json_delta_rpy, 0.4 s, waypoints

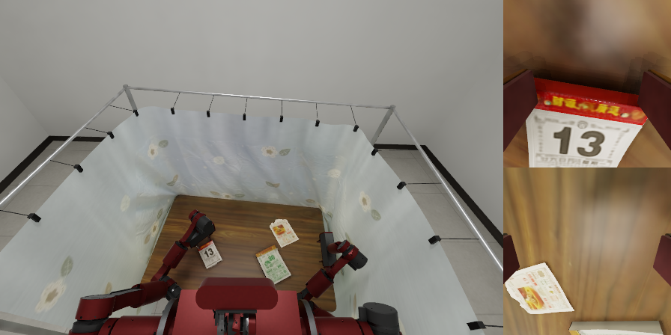R 401 -419 105, 31 1 -95, -95 0 -31, 92. L 472 225 34, -2 -3 -100, 67 -74 1, 68. Camera -66 -11 1236, 69 -2 -72, 0 -100 3

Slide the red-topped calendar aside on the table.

{"right": {"position": {"x": 0.0, "y": 0.5, "z": 0.0}}, "left": {"position": {"x": -4.0, "y": 0.0, "z": 14.0}, "rotation": {"roll": 0.0, "pitch": 0.1, "yaw": 0.3}}}
